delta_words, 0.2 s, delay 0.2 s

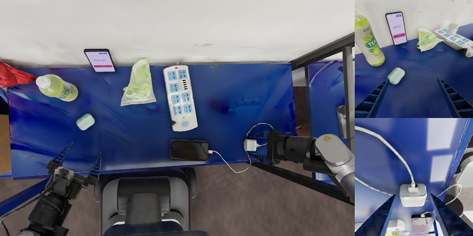R 396 843 -78, -45 89 2, -4 0 -100, 63. L -210 753 -84, 34 42 84, 93 0 -37, 90. Camera 870, 12 99 3, 99 -12 0

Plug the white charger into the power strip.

R left 1 down 9 tipaway 0 close 7 L right 0 tipaway 0 open 1
